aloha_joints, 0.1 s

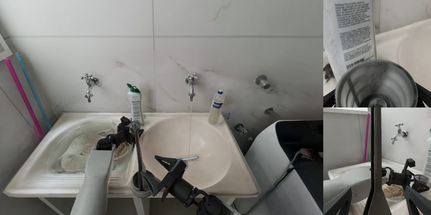R joints 4 -26 38 122 -21 -7 8, 428 95 196, 59 80 9, 81 -59 -4, 68. L joints 16 9 2 -71 -2 9 40, 753 202 21, 79 -56 -26, -57 -82 1, 80. Torso joints -227. Base. Head 0 40. Camera 156 59 679, 76 1 -65, 1 -100 0
[0.281, 0.149, 0.040, -1.241, -0.032, 0.162, 0.707, 0.88, 0.062, -0.449, 0.662, 2.133, -0.369, -0.128, 0.135, 0.75, -0.227, 0.000, 0.000, 0.000, 0.000, 0.705]

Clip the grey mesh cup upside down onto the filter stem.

[0.281, 0.149, 0.040, -1.244, -0.033, 0.165, 0.702, 0.75, 0.033, -0.412, 0.678, 2.104, -0.357, -0.133, 0.134, 0.62, -0.227, 0.000, 0.000, 0.000, 0.000, 0.707]
